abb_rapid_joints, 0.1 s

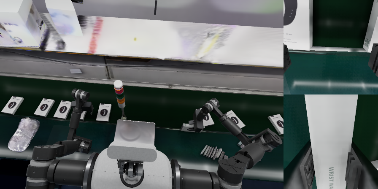R joints -42 40 35 -102 66 97 -47, 439 -420 84, -1 0 -100, 100 -1 -1, 23. L joints -111 -91 101 -109 -4 129 -16, 483 436 93, -1 0 -100, 4 -100 0, 80. Camera -94 -28 1303, 55 2 -84, 7 -100 2
T_ROB_R: MoveAbsJ [-41.7,40.0,35.5,-102.3,65.7,96.6,-47.0], vmax, fine, tool0;
T_ROB_R: g_MoveTo 22.9;
T_ROB_L: MoveAbsJ [-110.6,-90.7,101.4,-108.6,-4.0,129.4,-15.7], vmax, fine, tool0;
T_ROB_L: g_MoveTo 80.0;

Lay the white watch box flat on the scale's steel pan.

T_ROB_R: g_MoveTo 0.0;
